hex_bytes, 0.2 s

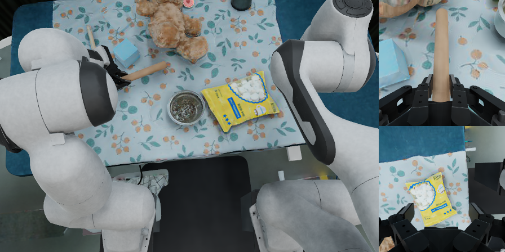R 276 813 383, -2 100 2, -1 2 -100, 85. L -246 1060 507, 50 83 22, 41 0 -91, 26. Camera 1126, -1 96 29, 100 1 0

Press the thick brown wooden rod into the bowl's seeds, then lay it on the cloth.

8008008008008008000038E78AA6E682D64F79EFF7
